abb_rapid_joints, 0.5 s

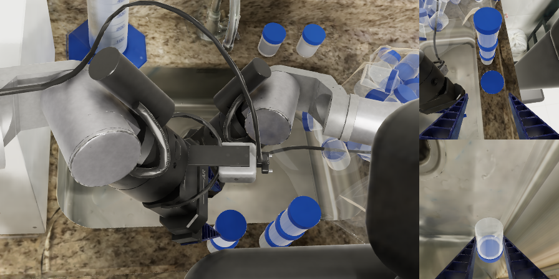R joints -71 -25 72 -79 -84 57 51, 318 102 100, -12 39 -91, -98 -20 4, 40. L joints -70 91 -62 -142 112 46 123, 208 67 305, -9 -63 -77, -99 10 4, 66. Camera 3 207 954, 43 -19 -88, -8 -98 17
T_ROB_R: MoveAbsJ [-70.5,-25.0,72.0,-78.8,-83.7,57.0,51.5], vmax, fine, tool0;
T_ROB_R: g_MoveTo 40.4;
T_ROB_L: MoveAbsJ [-70.1,90.5,-62.1,-141.9,111.7,45.8,123.2], vmax, fine, tool0;
T_ROB_L: g_MoveTo 65.5;

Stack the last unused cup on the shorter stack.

T_ROB_R: MoveAbsJ [-63.8,-39.0,59.3,-86.9,-97.2,60.5,-6.4], vmax, fine, tool0;
T_ROB_R: g_MoveTo 27.7;
T_ROB_L: MoveAbsJ [-72.3,83.7,-62.3,-143.1,82.3,48.0,63.1], vmax, fine, tool0;
T_ROB_L: g_MoveTo 66.0;
